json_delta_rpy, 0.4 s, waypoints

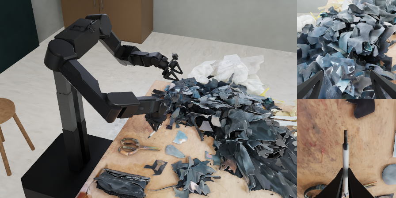R 443 -68 50, 0 0 -100, 97 -23 0, 8. L 470 281 191, 85 -1 -53, -1 -100 -1, 81. Camera 898 -1474 1257, -27 78 -56, 94 33 0

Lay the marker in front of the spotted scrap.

{"right": {"position": {"x": 38.4, "y": 4.8, "z": 3.4}, "rotation": {"roll": 0.9, "pitch": -0.2, "yaw": -14.0}, "grip": 0.03}, "left": {"position": {"x": -0.1, "y": 0.1, "z": -0.3}, "rotation": {"roll": 0.0, "pitch": 0.1, "yaw": 0.0}, "grip": 0.82}}
